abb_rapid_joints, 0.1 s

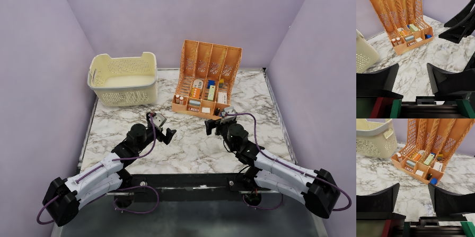R joints 45 49 22 15 27 4, 268 -138 176, 94 30 -18, 30 -95 2, 85. L joints -42 46 22 13 2 0, 234 89 184, 71 -68 -18, -69 -72 0, 86. Camera -173 45 944, 50 -1 -86, -1 -100 0
T_ROB_R: MoveAbsJ [44.5,48.5,21.7,15.4,26.9,4.4], vmax, fine, tool0;
T_ROB_R: g_MoveTo 85.1;
T_ROB_L: MoveAbsJ [-42.2,45.7,22.0,13.4,1.5,-0.1], vmax, fine, tool0;
T_ROB_L: g_MoveTo 85.6;

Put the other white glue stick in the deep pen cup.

Stop;
